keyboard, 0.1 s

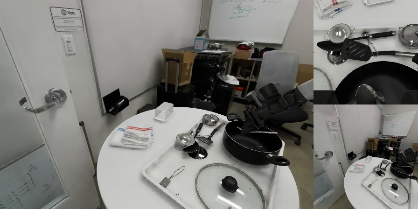R 418 445 598, -61 72 34, 59 13 79, 32. Camera 579, 1 46 89, 100 -1 0

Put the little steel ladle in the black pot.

> d1 w1 x32
